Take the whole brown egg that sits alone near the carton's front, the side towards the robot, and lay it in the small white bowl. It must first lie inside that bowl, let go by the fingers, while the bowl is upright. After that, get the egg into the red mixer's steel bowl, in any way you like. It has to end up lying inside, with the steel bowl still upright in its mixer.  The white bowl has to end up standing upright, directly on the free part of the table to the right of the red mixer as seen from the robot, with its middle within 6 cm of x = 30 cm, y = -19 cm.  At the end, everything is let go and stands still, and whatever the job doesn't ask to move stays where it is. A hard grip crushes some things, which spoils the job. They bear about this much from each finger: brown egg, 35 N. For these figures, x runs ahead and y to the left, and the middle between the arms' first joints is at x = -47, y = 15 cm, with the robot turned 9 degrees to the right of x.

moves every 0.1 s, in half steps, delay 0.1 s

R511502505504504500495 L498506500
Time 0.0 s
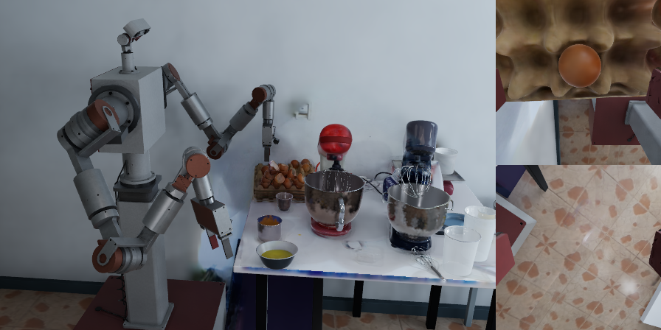C520 R478687574524597498551486415084e417676548 L520685783499600498492498400084e468669799

R521504508510508499495 L496514498500498500495
R545508521520518498490 L494530497502494500495
R564512531528528495490 L489542495504492500490
R583514541538534494490e513516545 L489538495502496500490
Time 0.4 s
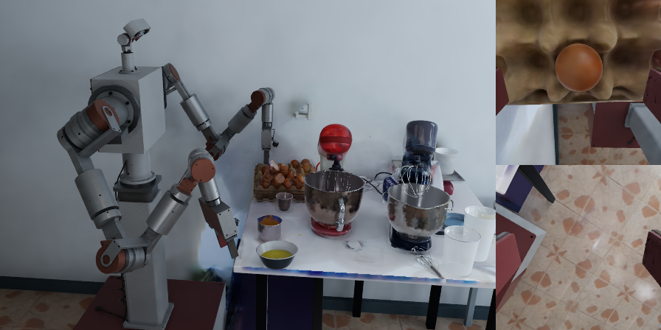C520 R485687577526596506541494409075e418677553 L519690783500600499494499400079e465672799

R600516550546540493490e514518557 L492534497502496500490e479516514
R604518549548542493490 L496528498500498500490e484510516
R600518552548542493490 L498526500500500500490
R579530544534530494490 L500524500500498500492
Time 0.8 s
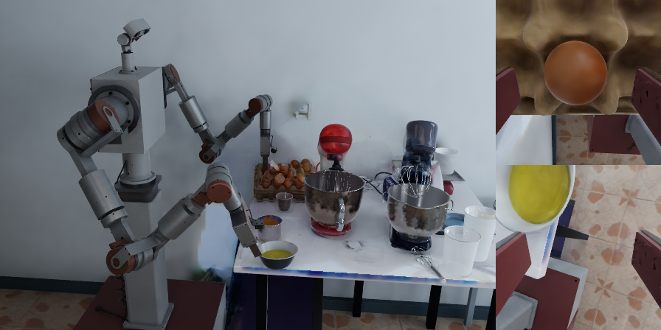C520 R506690587537589528512525404061e421681565 L518697782501600500495500400065e461675801

R558540536520518498490 L500524498
R532534521508508499490 L500520498
R515528512500500500490 L500516500
R507514505498500500494 L500508500
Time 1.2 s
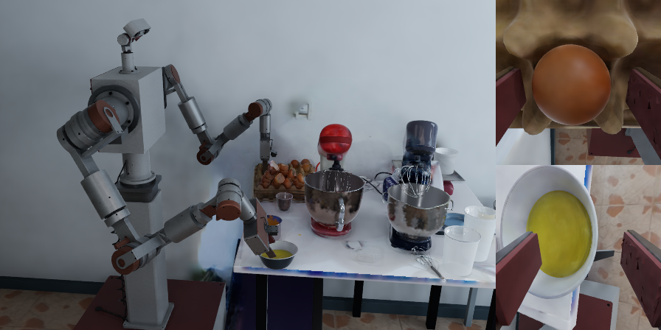C520 R517696594542584535501538408047e421683574 L518701782501600500496500400060e458677802

R502506500
hold
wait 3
R502514500
R506528503
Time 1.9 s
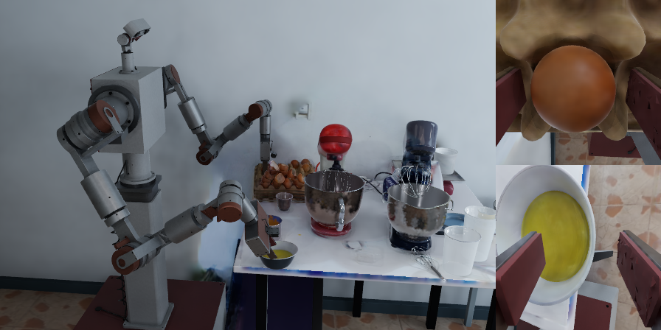C520 R518698594542584534501538407044e421684574 L518702782501600500496500400059e458677802

R511546507500498500500
R513558511
R513548511
R511534511
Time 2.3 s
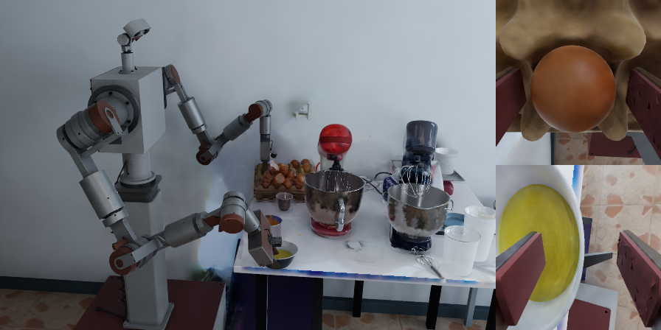C520 R520708595542584535502537407044e419685576 L518702782501600500496500400059e458677802

R507516507
R502504502
hold
hold
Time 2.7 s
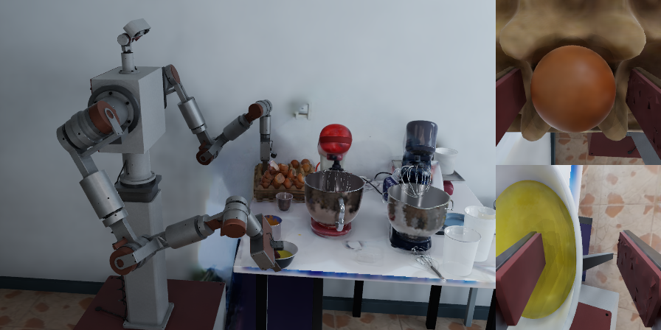C520 R521711596542584535502538407044e418686577 L518702782501600500496500400059e458677802

R500500500500500500460 L500500500500500500495
R500500500500500500460 L500500500500500500495
R500500500500500500476 L500500502500500500490
R500500500500500500495 L500500500500500500490
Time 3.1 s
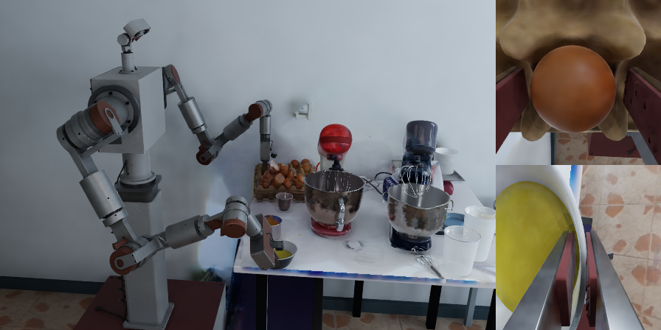C520 R521711596542584535502538407006e418686577 L518702782501600500496500400054e458677802

L498500500500500502490
L500500500500500500490
L500500500500500500490
L498500500500500500491
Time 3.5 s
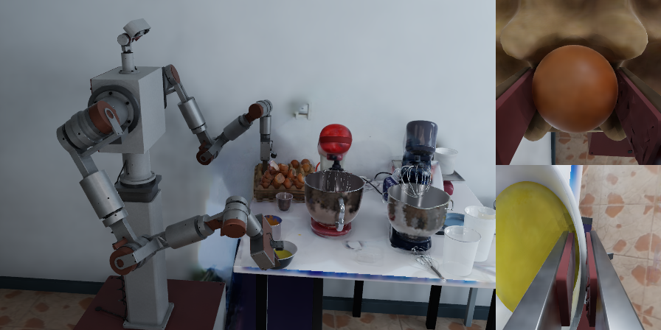C520 R521711596542584535502538407006e418686577 L518702782501600500496500400042e458677802

L500500500500500500495
L500500500500500500495
R500498500 L500486500500500498495
L500472498499500494505
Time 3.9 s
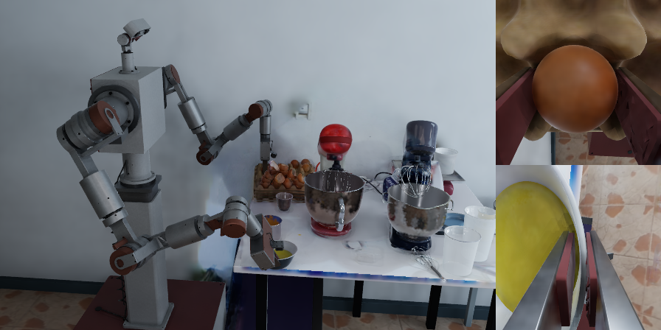C520 R521711596542584535502538407006e418686577 L518702782501600500496500400042e458677802

R500496502 L505440489497504488500
R500492502 L506416481494506485500
R500490502 L509412471491536489500
R500488504 L510414461491564493500
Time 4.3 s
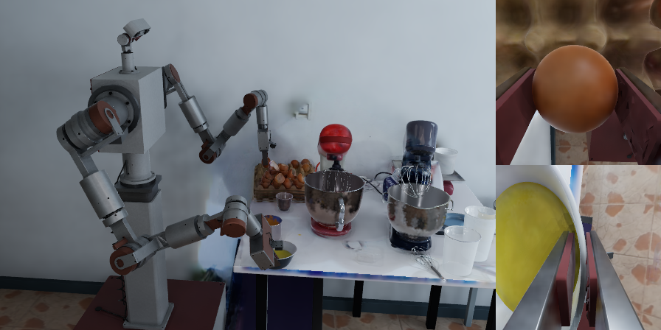C520 R521710597542584535502537407006e418686577 L519688779509600497488498401042e463673801

R501484506 L513418454491570493500
R501480506 L515418450491572493500e561438524
R499478506 L510428445491572495500e555436528
R501478506 L504440441491572495500
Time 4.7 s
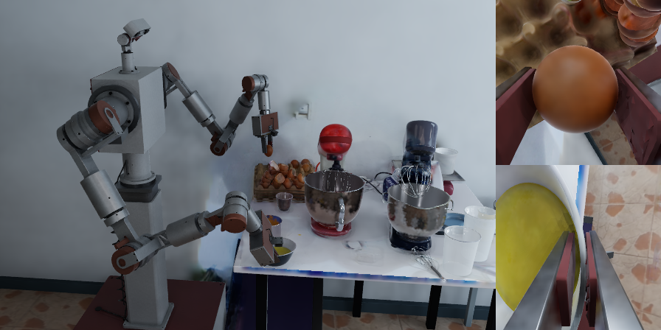C520 R521707597541584535502537407005e420685577 L521671769508599485439493421042e474663802

R501476510 L495454416495548494500
R499472512 L486468393497522494500
R500474518 L477492378498512496500e517488450
R501476524 L472508372498506496500e507496453
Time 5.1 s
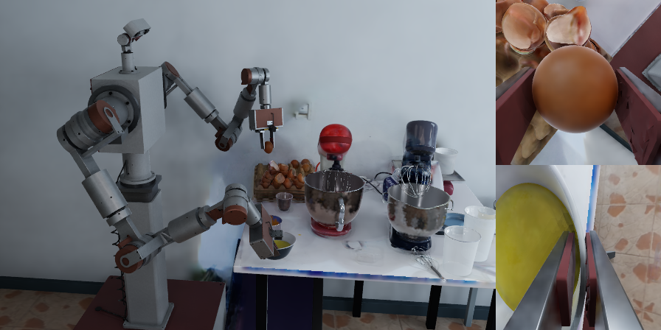C520 R521702600541584534502537407005e422684578 L519663750506598480418493443042e481656795

R499484532 L472516374498506496500
R498490536 L476518370498504496500
R498494536 L482520371493506493500
R500496536 L486522369487510491500e491506455
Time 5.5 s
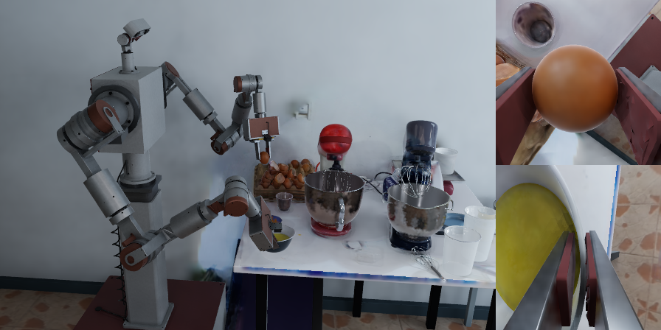C520 R520699606541584534502537407005e423684581 L514666722509597477416495446042e481656783

R499498532 L494526370481512490500e487512471
R497500530 L500528371476514486500
R499500528 L506530373474514485500
R499498526 L508532370474514487500
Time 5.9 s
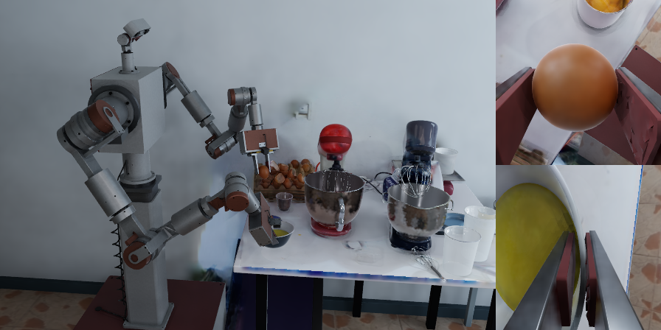C520 R520699613541584535502537407005e424684585 L513672695514591462411495455042e478659775

R498498522 L510532372474512487500e484516484
R500500520 L510532372474512487500e486512485
R500500516 L510532374474514487500
R500498514 L509532374474514487500
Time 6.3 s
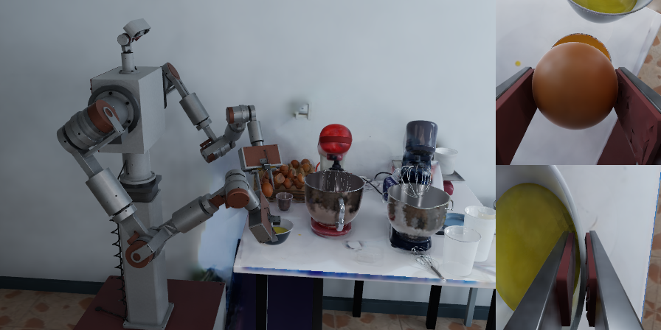C520 R520699617542584534502537407005e424684588 L516678667518581444407497465042e473663771

R499498512 L508528388479512488500
R499498510 L505524399481510490500
R501500506 L505514431485508494500e498496484
R500500504 L502510460492504497500e508492497
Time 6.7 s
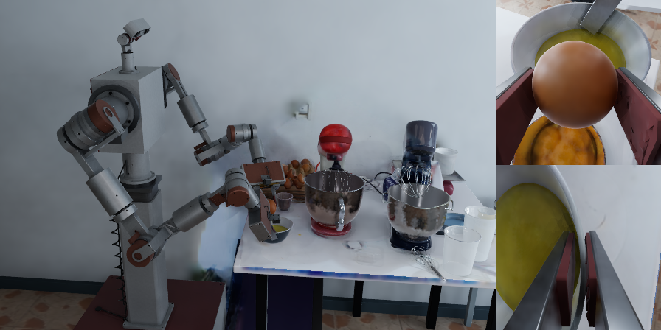C520 R520699619542584534502537407005e424685589 L517684644519569430404500473042e469666764

L502504482
L500502496
hold
hold
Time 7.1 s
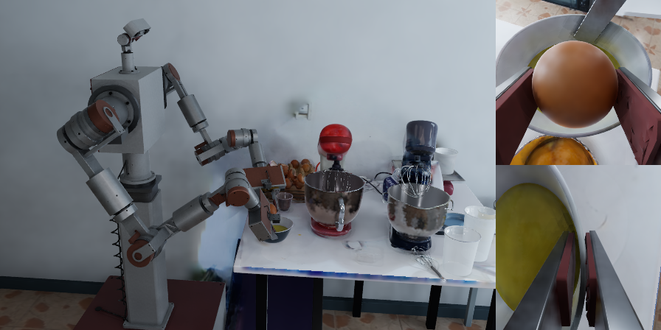C520 R520699620542584534502537407005e424685589 L517685641519567428403500474042e469665763

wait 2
L503512492
L506524485
L508542477
L509554469
L507546471
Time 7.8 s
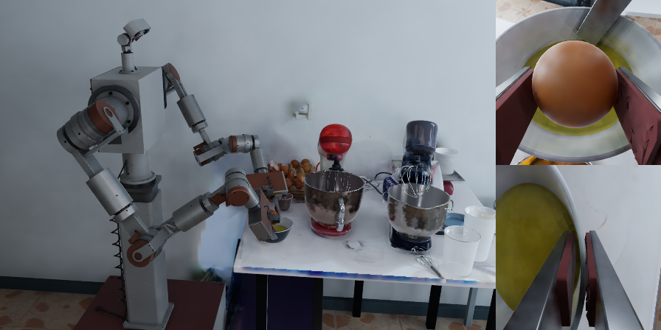C520 R520699620542584534502537407005e424685589 L519692637519567428403500474042e468665761

L506532477
L504526481
L504522483
L501512492500500500514e506494499
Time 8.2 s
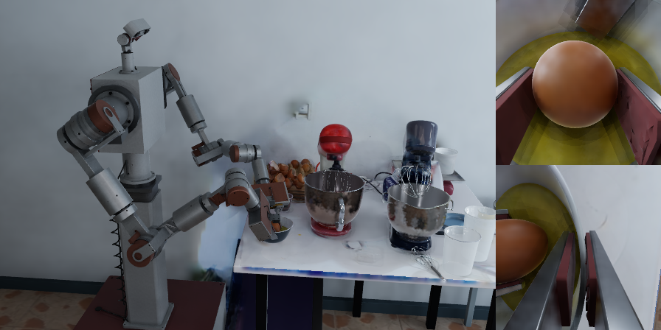C520 R520699620542584534502537407005e424685589 L521699632519567428403500474042e467665757

L500504498500500500512e509494505
hold
hold
hold
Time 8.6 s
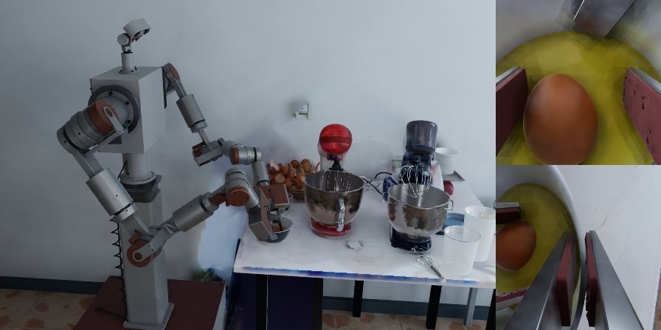C520 R520699620542584534502537407005e424685589 L520700631519567428403501474055e468664757

hold
L499490508
L498480514
L492456533
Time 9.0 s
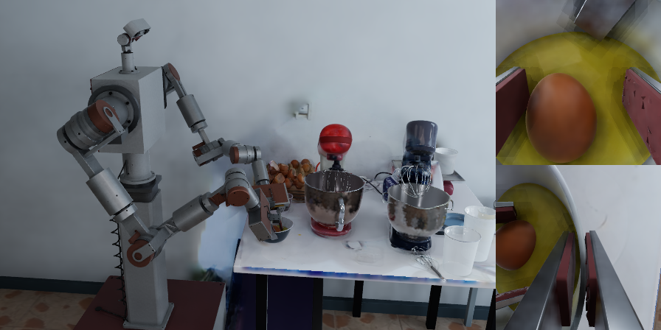C520 R520699620542584534502537407005e424685589 L520698632519567428403500474055e468664759

L487436550
R508500495500506500496 L489438582508498503505
R515502490500514500496 L491450604515494504505
R532504478500528502496 L495466617519492506511
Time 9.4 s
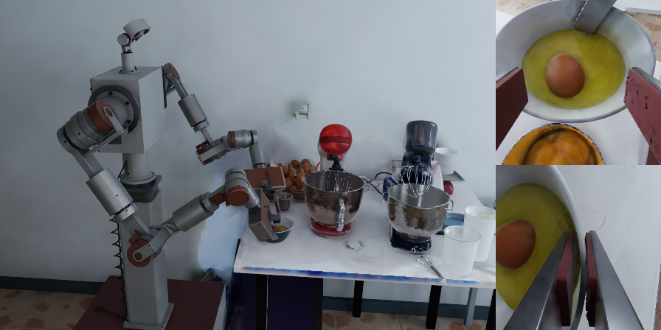C520 R521699619543584533499537407005e424684590 L517686646519570431404500473058e471664767

R547504469502540502496 L493478623523490508509
R562506461500552502496 L493476623523490508511e512494541
R574508458500562502496 L495478625523490508508e512494537
R581508465500564502496 L496482611521492506509
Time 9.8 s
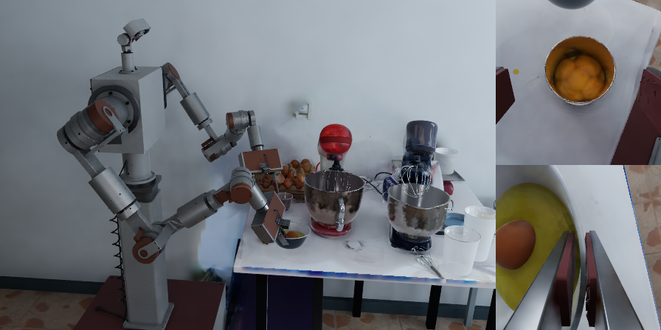C520 R532701612550585518466538414005e428683596 L516681672519581445406499466075e475663778

R584510475500562502496 L496484597519494506506
R593510490500562500496 L497488567513494505500
R597512500500564498496 L498492540508496501500e501500506
R593512506498558498496 L500498518e496506496
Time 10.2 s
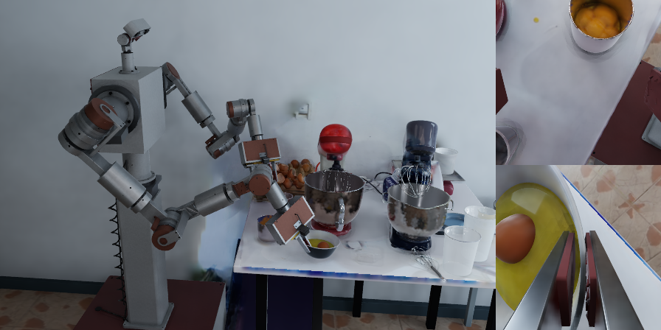C520 R550704607551586493428538442005e439675606 L515678690518588456408500461082e478661784

R590514510498552500496
R565522509498526500496e561440505
R549518507e539462486
R524518501
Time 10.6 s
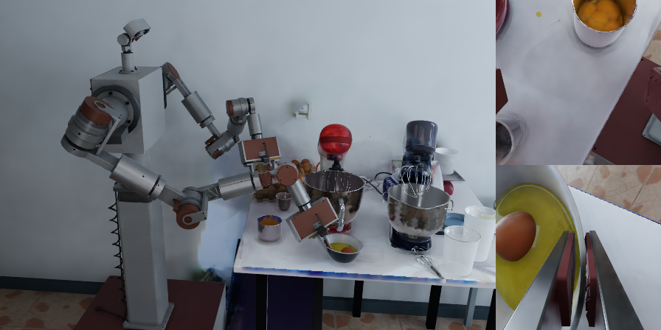C520 R566709610547586478415537464005e452662613 L515678691519588457408500461082e478661784

R508514499
R502508500500500500520
R500504498500500500520
R500502498500500500509
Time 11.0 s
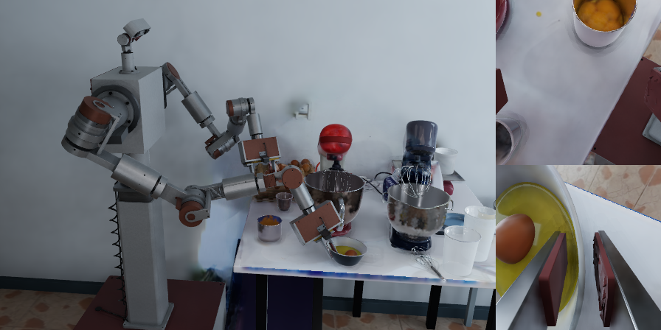C520 R569711610547585478415538464020e454660612 L515678691519588457408500461082e478661784

hold
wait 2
R494490503
R489480505
R487464509498494500500
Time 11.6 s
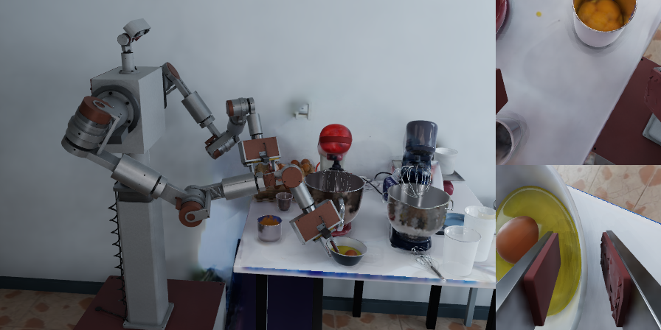C520 R568709610548585478415538465024e454660612 L515678691519588457408500461082e478661784

R485452514496488500500
R495466511488466499506
R505486506480444498506e485528455
R506494501478440498507e486528443
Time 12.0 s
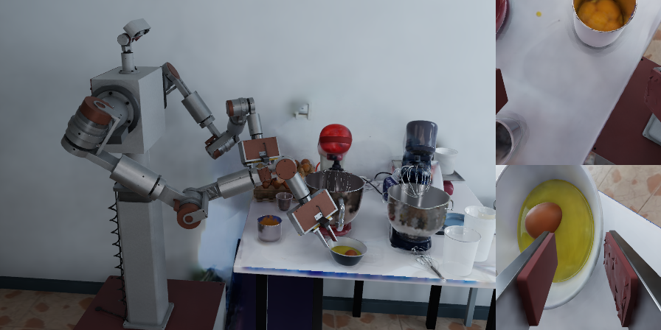C520 R567701613552583482424535445029e452663611 L515678691519588457408500461082e478661784

R508492497478440498505
R512494499478440498506
R512494499478438498505
R514494498478438498507
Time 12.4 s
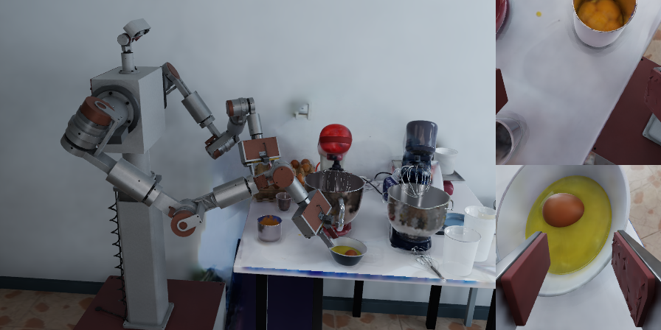C520 R569699613559580494460523411038e450667600 L515678691519588457408500461082e478661784

R514494498478440498505
R514494498478440500506
R516492498478440498505
R514492498482448498505
